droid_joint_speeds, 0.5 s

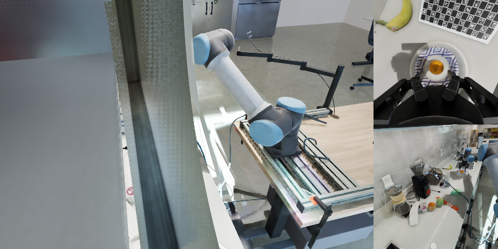R joints -240 -34 54 -127 -84 4, 578 -692 80, 22 -20 -95, -88 -46 -11, 66. Camera 631 762 774, -19 -79 -58, -97 24 0

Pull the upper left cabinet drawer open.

[0.00, 0.00, -0.01, 0.01, 0.00, 0.00, 0.22]
